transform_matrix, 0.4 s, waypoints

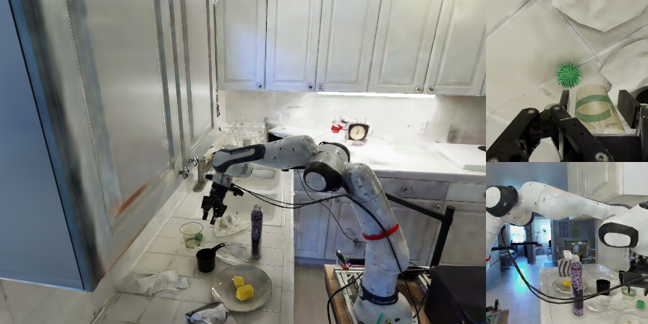R 648 -280 94, 32 37 -87, -70 71 4, 50. Camera 473 861 820, 2 -93 -37, -100 -2 0
matrix: -0.633 -0.704 0.322 0.648 -0.602 0.710 0.366 -0.280 -0.486 0.038 -0.873 0.094; gripper: 0.050

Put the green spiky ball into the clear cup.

matrix: -0.552 -0.771 0.318 0.671 -0.667 0.637 0.387 -0.294 -0.501 0.001 -0.866 0.079; gripper: 0.049
